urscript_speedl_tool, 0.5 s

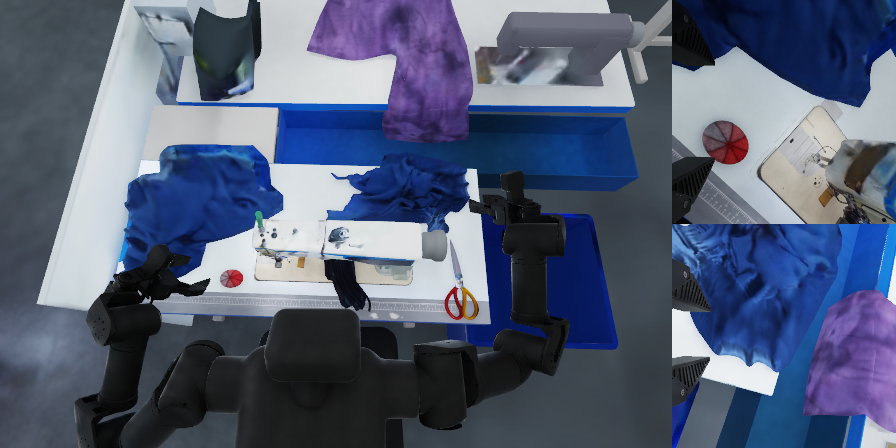R 440 1111 442, -22 82 53, 95 5 32, 43. L -416 1085 216, 35 87 36, 71 1 -71, 84. Camera 1209, -1 95 31, 100 1 0

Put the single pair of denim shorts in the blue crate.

speedl(in_tool([0.033, 0.020, 0.044, -0.06, -0.11, 0.09]), a=5) # right
rq_move(166) # right
speedl(in_tool([0.000, 0.000, 0.000, 0.00, 0.00, 0.00]), a=5) # left
rq_move(53) # left
